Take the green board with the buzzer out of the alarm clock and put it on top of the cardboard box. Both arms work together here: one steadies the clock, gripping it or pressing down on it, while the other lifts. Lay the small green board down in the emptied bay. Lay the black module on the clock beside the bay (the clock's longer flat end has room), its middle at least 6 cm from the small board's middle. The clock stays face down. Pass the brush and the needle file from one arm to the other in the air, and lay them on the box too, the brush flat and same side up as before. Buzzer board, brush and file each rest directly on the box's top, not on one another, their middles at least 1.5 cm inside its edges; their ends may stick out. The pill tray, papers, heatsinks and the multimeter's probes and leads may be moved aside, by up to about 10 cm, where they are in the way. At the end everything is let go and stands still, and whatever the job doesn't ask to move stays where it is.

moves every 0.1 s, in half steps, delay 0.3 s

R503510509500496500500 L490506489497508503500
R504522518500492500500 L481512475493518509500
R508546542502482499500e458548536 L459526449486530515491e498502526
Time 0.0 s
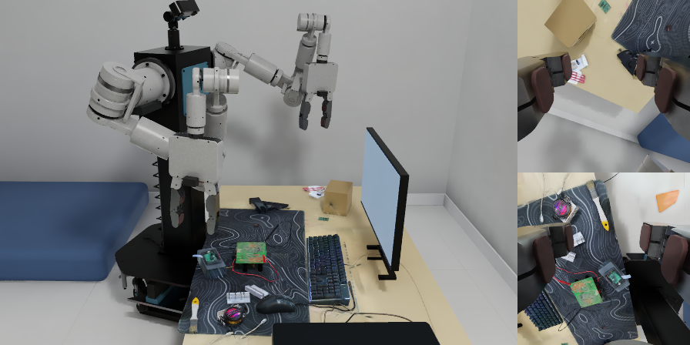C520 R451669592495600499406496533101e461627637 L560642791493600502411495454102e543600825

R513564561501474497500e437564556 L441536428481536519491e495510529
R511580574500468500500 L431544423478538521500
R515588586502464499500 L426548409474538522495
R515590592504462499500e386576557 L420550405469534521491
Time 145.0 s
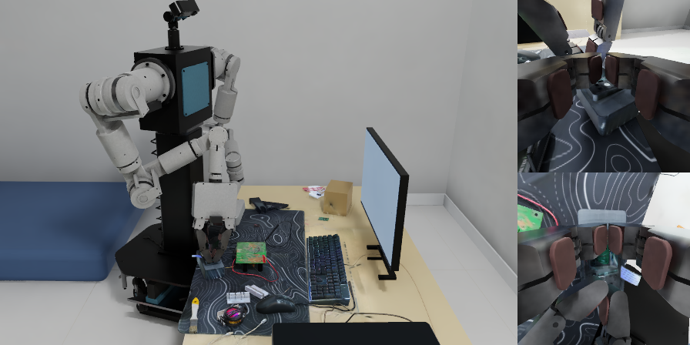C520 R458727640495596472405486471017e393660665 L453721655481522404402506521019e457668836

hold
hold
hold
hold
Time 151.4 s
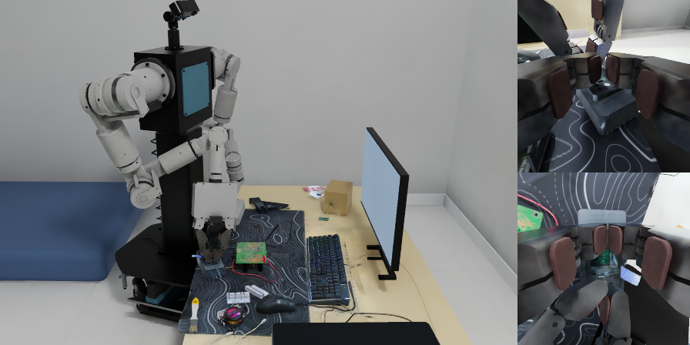C520 R458727640495596472405486471017e393660665 L453721655481522404402506521020e457668836

hold
hold
hold
hold
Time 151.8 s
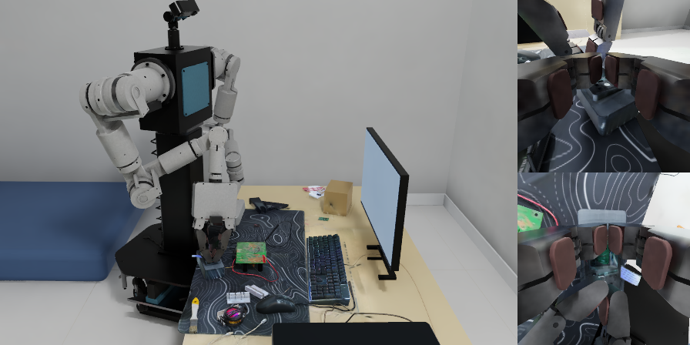C520 R458727640495596472405486471017e393660665 L453721655481522404402506521019e457668836

hold
hold
hold
R498502501
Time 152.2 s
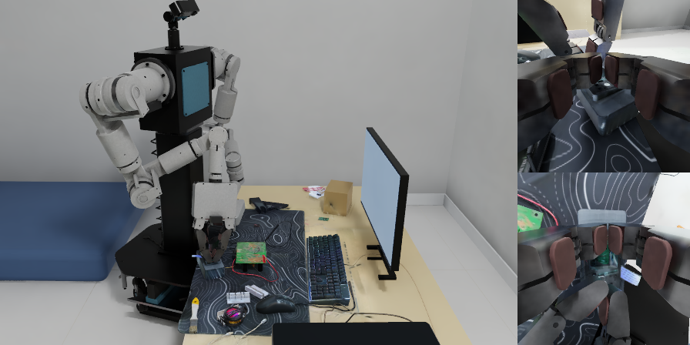C520 R458727640495596472405486471017e393660665 L453721655481522404402506521020e457668836

R496502501
R494500500
R494500500
R496500501
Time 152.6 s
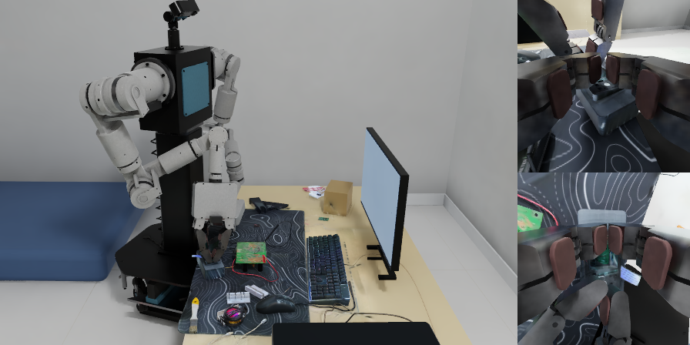C520 R457727640495596472405486471017e393660665 L453721655481522404402506521020e457668836

R496500501
R496500501
hold
hold
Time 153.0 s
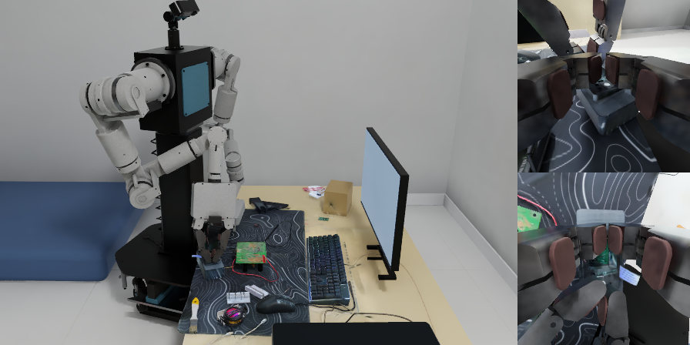C520 R457727640495596472405487471017e392660665 L453721655481522404402506521019e457668836

hold
hold
hold
hold
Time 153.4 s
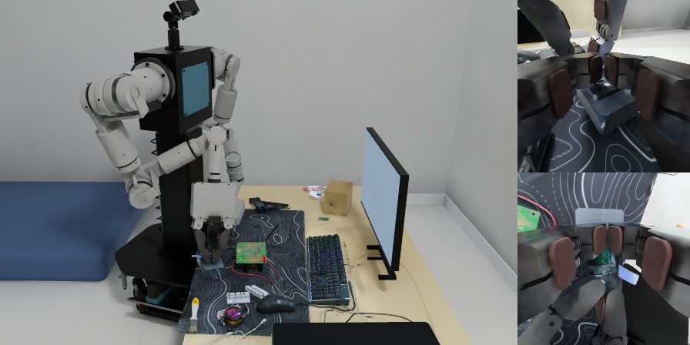C520 R457727640495596472405486471017e392660665 L453721655481522404402506521020e457668836

hold
hold
hold
hold
